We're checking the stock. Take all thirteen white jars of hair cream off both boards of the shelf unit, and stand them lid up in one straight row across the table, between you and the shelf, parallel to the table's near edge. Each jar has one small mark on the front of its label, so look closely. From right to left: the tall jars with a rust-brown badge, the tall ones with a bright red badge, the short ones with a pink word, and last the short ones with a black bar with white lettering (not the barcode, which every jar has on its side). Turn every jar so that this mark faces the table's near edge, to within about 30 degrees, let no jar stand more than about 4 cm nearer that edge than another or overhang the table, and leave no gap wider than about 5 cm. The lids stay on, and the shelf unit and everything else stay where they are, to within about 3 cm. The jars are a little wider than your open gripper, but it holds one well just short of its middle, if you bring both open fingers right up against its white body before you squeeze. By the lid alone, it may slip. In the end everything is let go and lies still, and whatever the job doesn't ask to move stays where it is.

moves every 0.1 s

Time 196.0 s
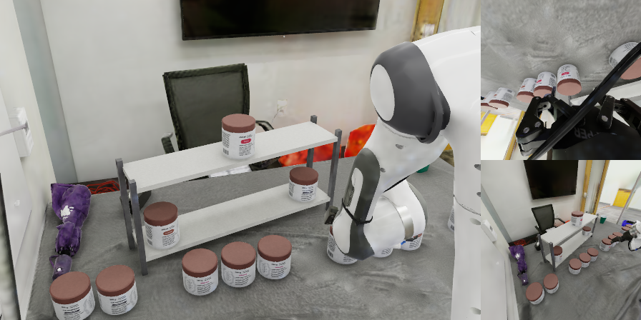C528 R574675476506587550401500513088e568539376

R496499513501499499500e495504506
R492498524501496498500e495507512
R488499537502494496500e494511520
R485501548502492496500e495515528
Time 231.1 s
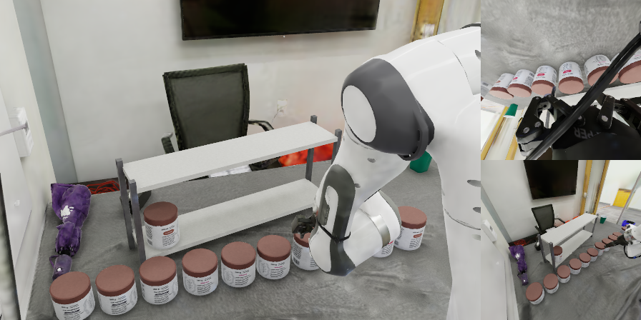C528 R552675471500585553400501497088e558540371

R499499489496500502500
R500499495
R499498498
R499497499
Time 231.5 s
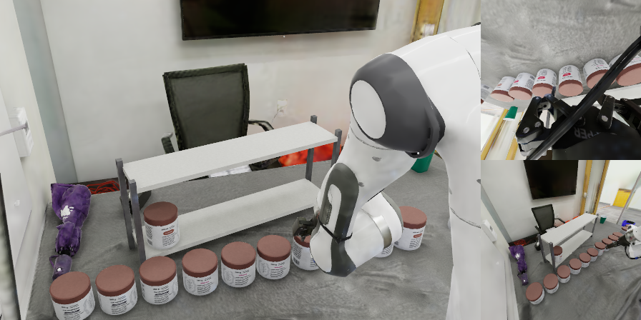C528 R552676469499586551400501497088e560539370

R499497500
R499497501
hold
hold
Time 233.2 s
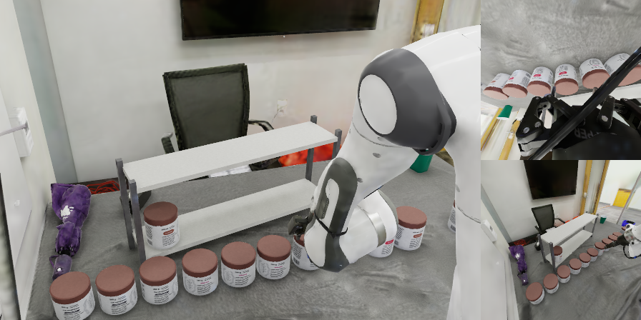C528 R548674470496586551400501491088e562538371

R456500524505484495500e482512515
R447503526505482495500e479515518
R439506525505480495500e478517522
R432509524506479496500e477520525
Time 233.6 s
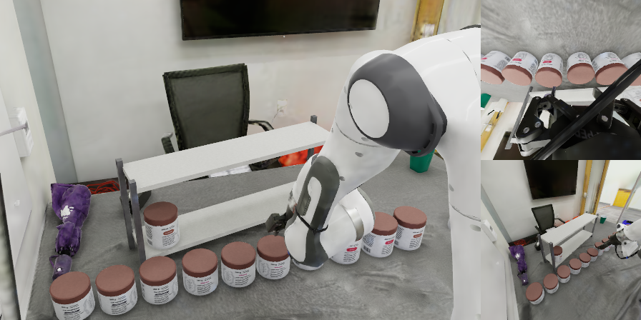C528 R532673475489584552404506472088e559540374

R426511521506479497500e478522527
R420512517506479499500e480523529
R415512513505479501500e483524531
R413510510505479503500e487524532
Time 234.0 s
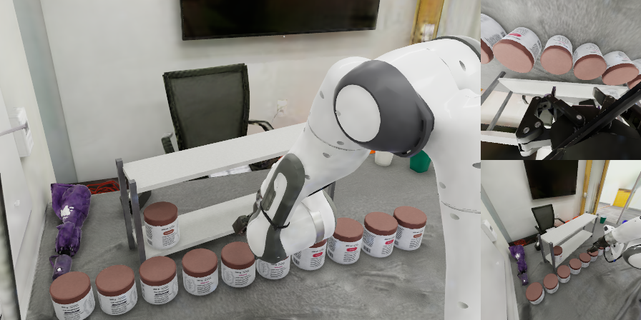C528 R508674477478582552413508451088e556545380

R414506508505481505500e490524532
R417502506505483506500e493523532
R420497505505485508500e496522531
R424493503504487509500e498521530
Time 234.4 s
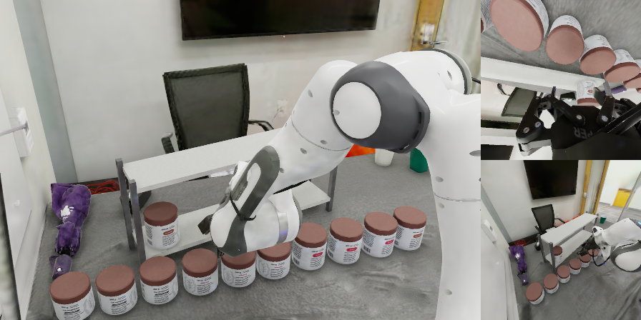C528 R484671477463578550424506435088e555548386

R432490504504489510500e500520528
R441489504503492509500e501518525
R451489504503494509500e501517523
R460492503502496507500e500515520
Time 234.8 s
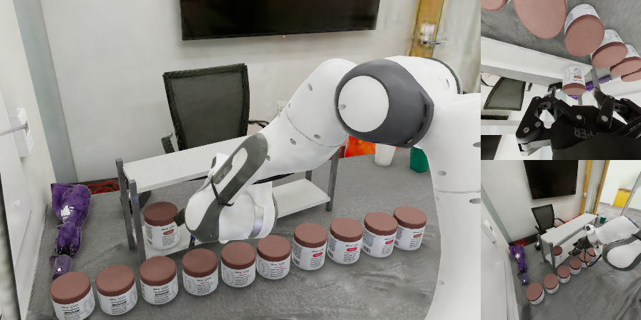C528 R467664477452573549430502428088e557551390

R472498503502497506500e499514516
R482504502501499504500e497512513
R489509501
R491511499
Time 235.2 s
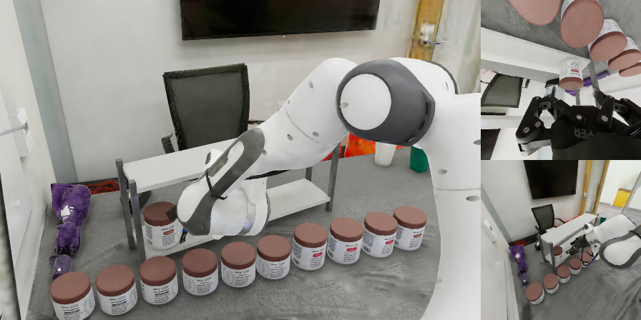C528 R464661478450571549432502427088e557552392

R492511499
R492510499
R493509499
R495506500
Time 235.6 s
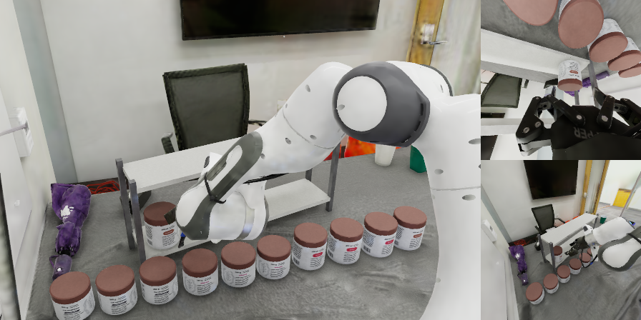C528 R463663478449571549432501427088e556553394

R497503500
hold
R499498499
R500498499
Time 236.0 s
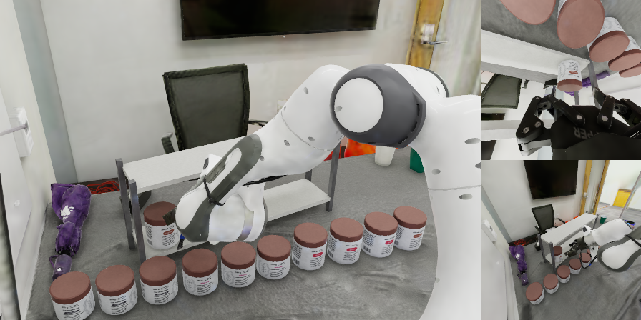C528 R461665478448570549432500427088e556555395

R501498498
R501499498
R501499498
R501499498
R501499498
R501499498
R501499498
R496512503500500500492
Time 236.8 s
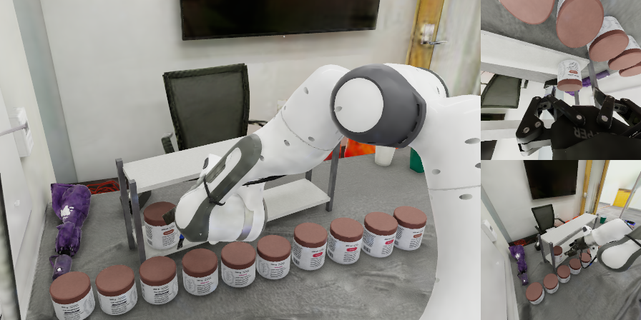C528 R461664478448570549431500427088e556555395

R491526508500500500492
R486537512500500500494
R481545518500500500506
R477549523501500500506
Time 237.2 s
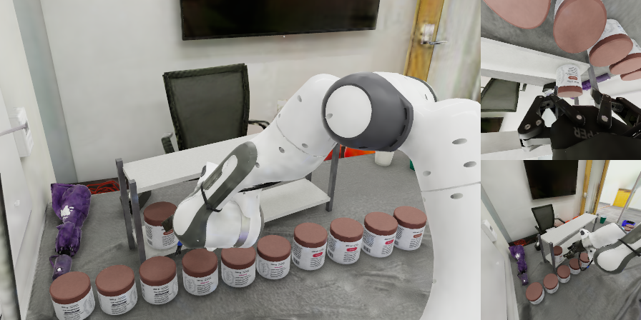C528 R459672479448572547432498427083e553560399

R476548526502500500506
R474540529
R472532531503500499500
R473522529503500499500
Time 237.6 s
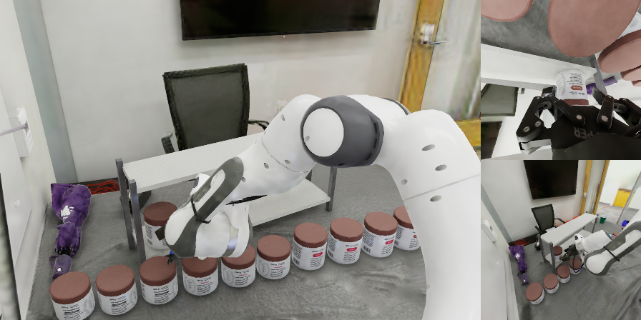C528 R453682485448571547431498428086e548570404

R475515526503499499500
R482511518
R489509513
R494509509
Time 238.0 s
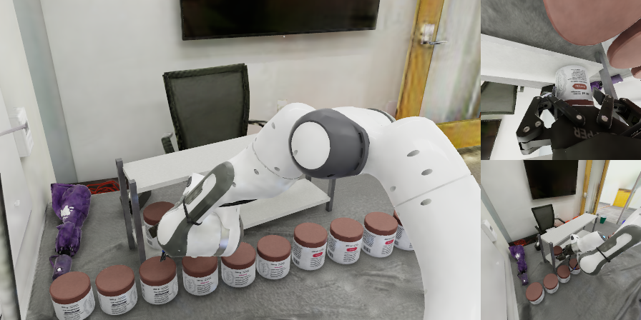C528 R449683489447570549431498428086e544575405

R496509506
R497509504
R497509504
R497509503500499498460
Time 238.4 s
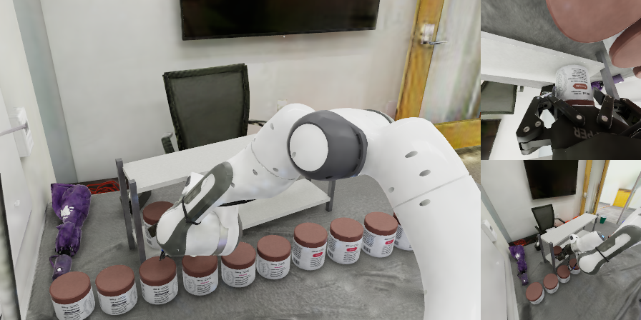C528 R448683490448570549431499427086e544575404

R498508502500499498460
R500507501500500498460
R501507500
R505499494
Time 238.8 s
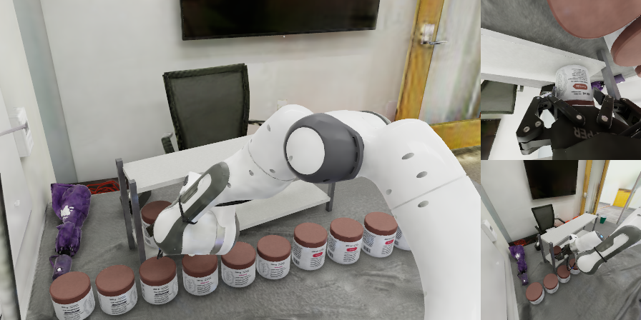C528 R447683491448570549431500428086e543576404

R508491489
R511484483
R513476478
R513477479
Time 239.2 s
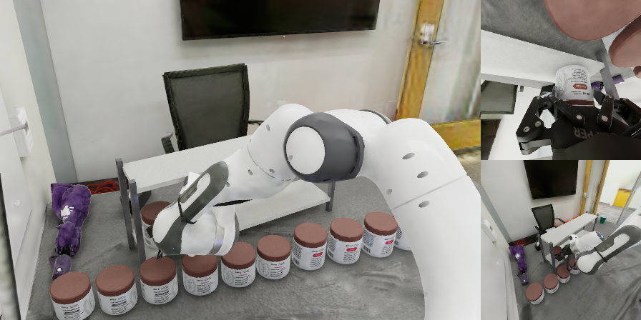C528 R448683489449571549431500428086e542575403

R512477481
R510477486
R508477490
R507477492
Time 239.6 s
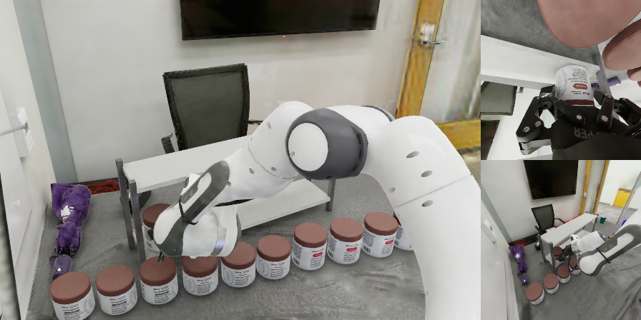C528 R449683487449572548432500427086e543573402

R507477493
R506477494
R504479496
R503484498
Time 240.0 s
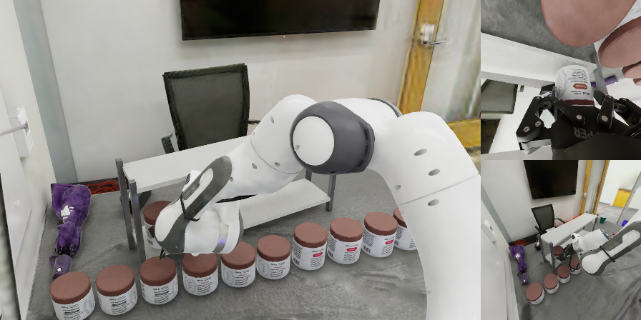C528 R450679485449572548432501427086e544569400

R501491500
R500497501
R499501502
R499503503
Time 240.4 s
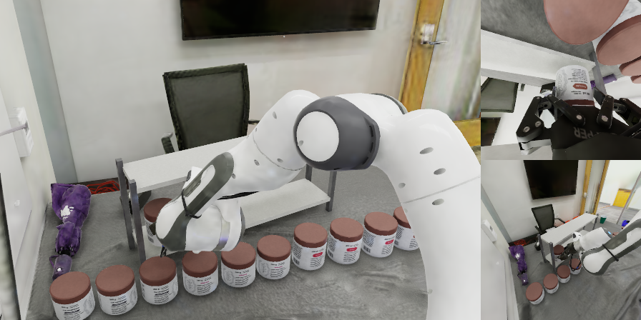C528 R451677484449571548432501427086e545567399

R498502503
R497502503
R497502502
R497502502
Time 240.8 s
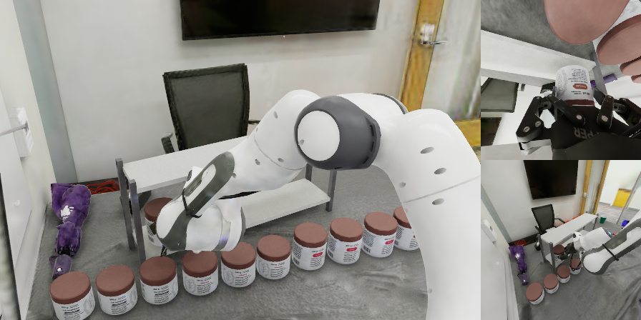C528 R451677485449571549431501427086e545567400

R497503502
R498502502
R498501503
R497500503
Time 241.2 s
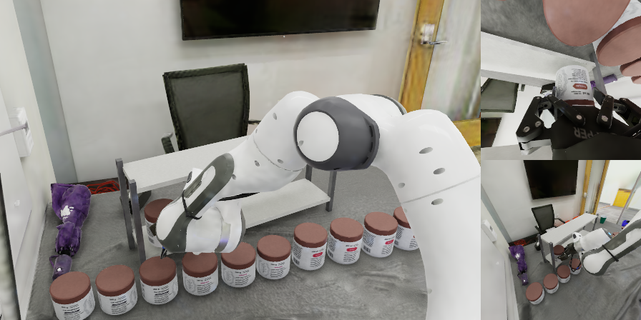C528 R451678484449571549431501427086e545568400

R497499503
R497499503
R498500502
hold
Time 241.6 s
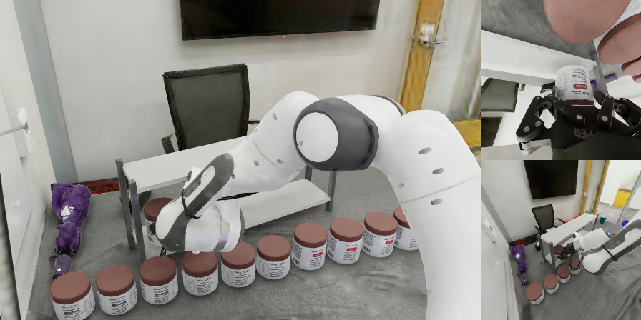C528 R451677485449571549431501428086e545568400

hold
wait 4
R504494486
R507488473
R512483461
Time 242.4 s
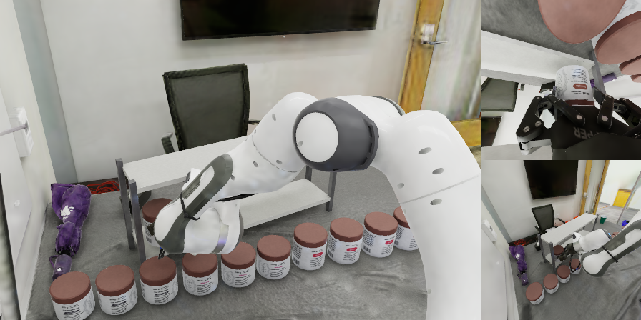C528 R450677483448570549431500427086e545567400

R521479453
R530475450
R536474451
R546475458498502498490
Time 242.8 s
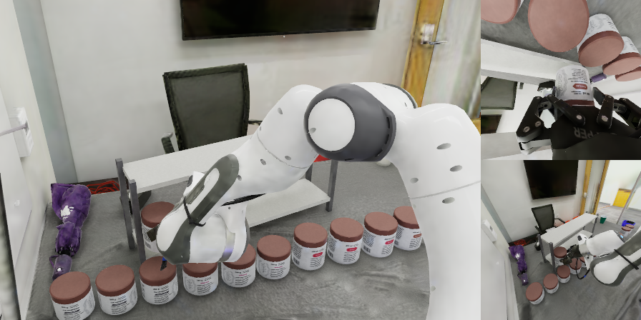C528 R453672472447569549432500427086e548561396

R554476465498503498490
R559479472499503498490
R563483484499503498490
R565487492500503498490
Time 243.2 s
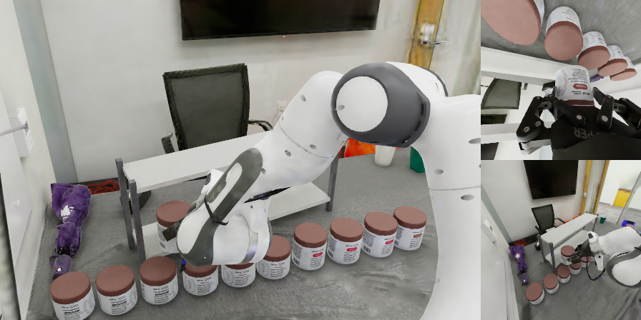C528 R465668468448570550430499428086e557553393

R563490498500503498490
R562491501500504498490
R559491502499504498490
R556491502499504498490
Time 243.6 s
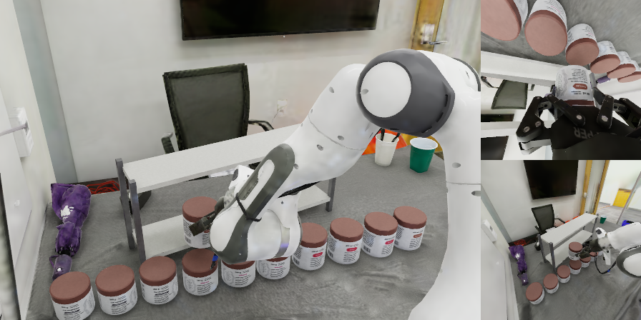C528 R480667472450570551428499431086e566550394

R555490503500503499490
R556491503500503499490
R555491503500504499490
R556492503499504498490
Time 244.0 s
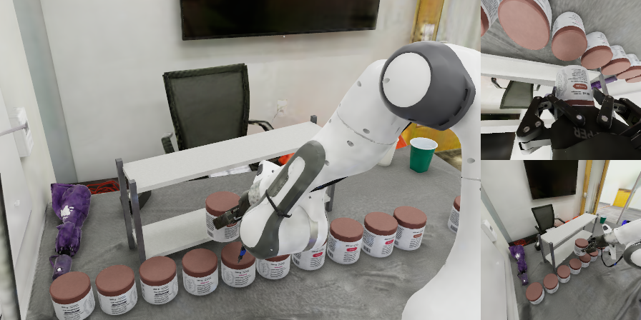C528 R495666476452570553426499433086e575548395

R554491502499504498490
R553491502499504499490
R553492502499504498490
R554494502499504498490
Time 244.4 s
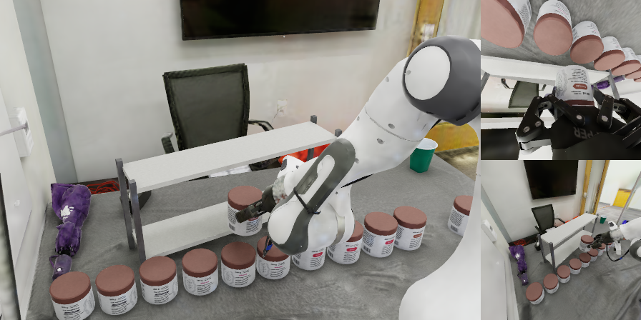C528 R509664481453569555424499435086e584547395

R552494502499504498490
R552494502498504498490
R552494503498504498490
R551495503498504497490
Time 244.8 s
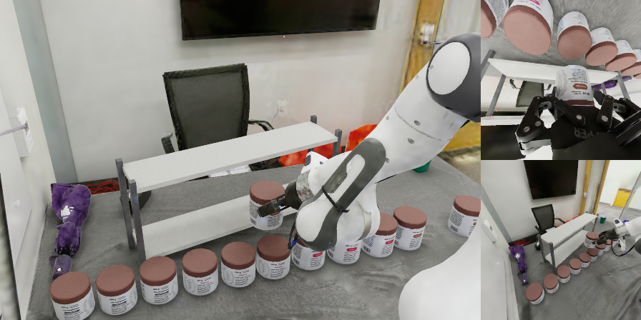C528 R523663486454568557422499438086e593546394

R551496503498504497490
R550496503497504497490
R548497503497504498490
R548497504497504498490
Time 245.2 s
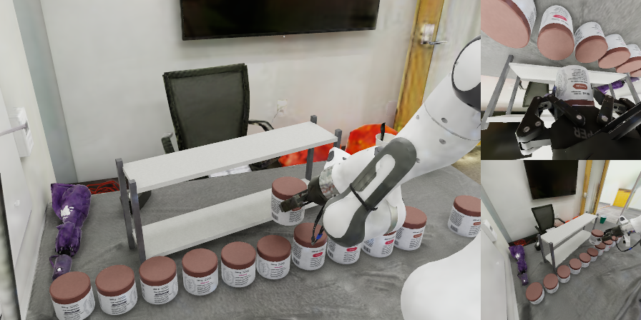C528 R537662489456569558420500440086e602546391

R548497507498504498490
R546497508498504499490
R544497511498504499490
R543498513498504500490
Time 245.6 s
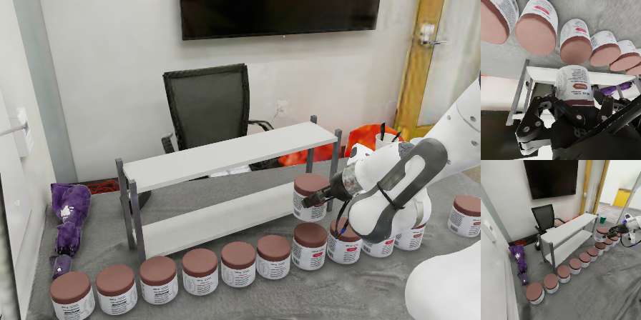C528 R552661493460570559418501443086e611546388

R542499514498504500490
R542499514498504501490
R542499515498503501490
R541499515498503501490
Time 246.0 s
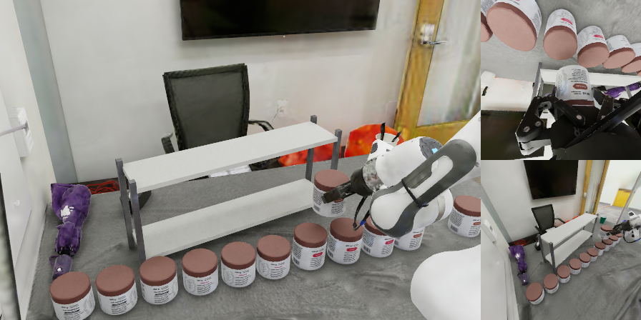C528 R567660497463570560416502446086e621549384

R541498515498503502490
R540498515499503502490
R538499515499503502490
R538499515
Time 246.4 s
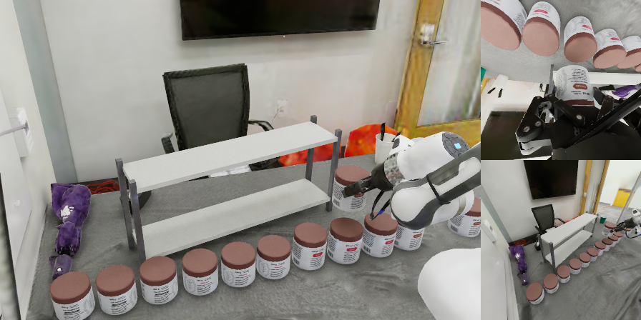C528 R581659502465571562413501450086e632554380

R538500515499501501490
R537499515
R537500515500501501490
R536500515e530527489
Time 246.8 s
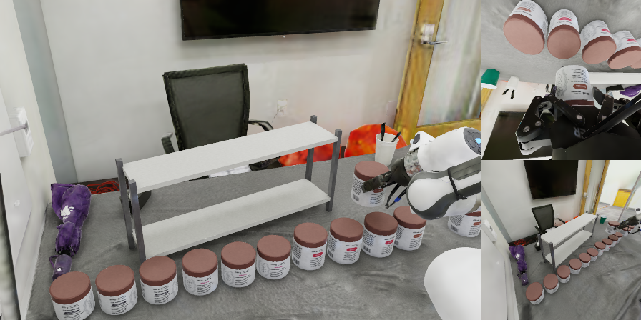C528 R596658507468571563412501453086e642560376

R534501515500500501490
R534500515499500501490
R534500515
R532500515499500502490
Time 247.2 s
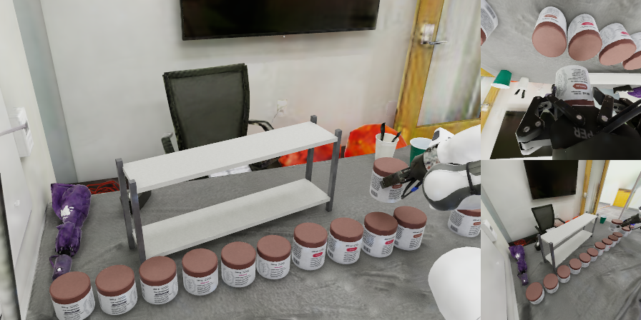C528 R610658511470571564410502456086e649566372

R532500515499500502490
R532501515499500502490
R530501515499500502490
R530501515499500503490
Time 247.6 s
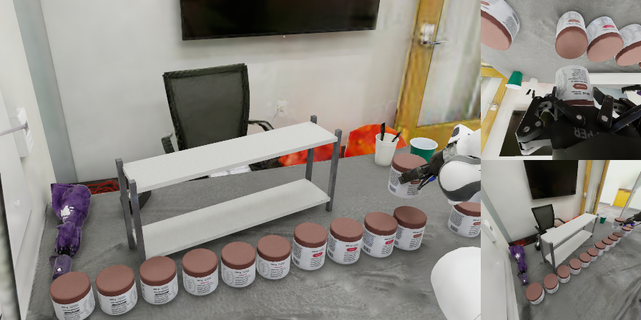C528 R624657516473571566409503459086e654572370

R530501516499500503490
R528501516499499503490
R528505515499499503490
R528509514499499503490e508521506
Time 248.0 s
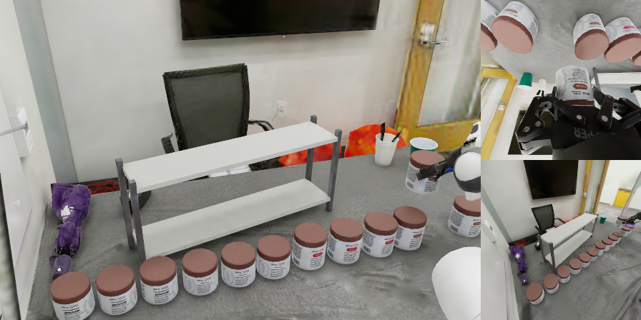C528 R639657520475570567407503463086e657578369

R526511513498499503490e507520507
R522522508498498502490
R519532504498498502490
R514539501498498502490
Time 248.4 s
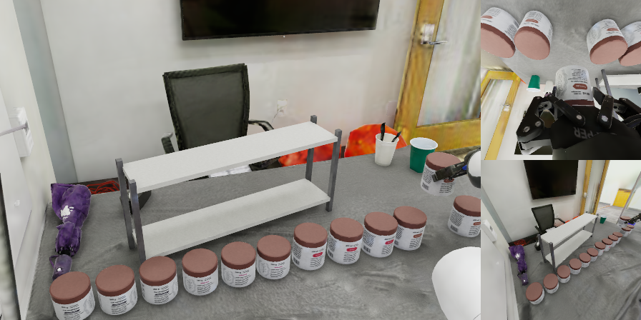C528 R651661522477570567406502465086e660584369

R506546497498497502490
R498550494499497502490
R493550493499496502490
R489550492500496501490
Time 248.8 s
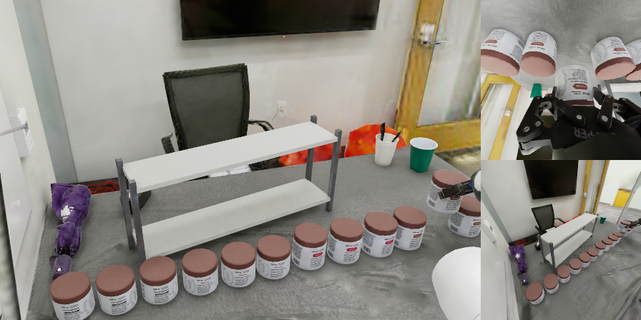C528 R656674519476571566406500466086e662592369

R488549492500497500490e502519508
R487546492501497500490e501517508
R485534495501497499490
R484530497500496500490
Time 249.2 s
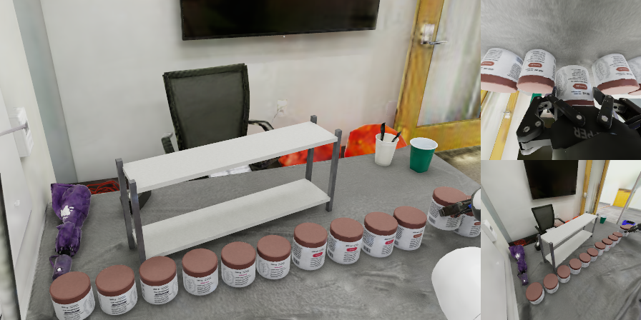C528 R658686515475570567406500466086e663598369

R483526499500496500490
R483524500500497500490
R484523501
R483521502
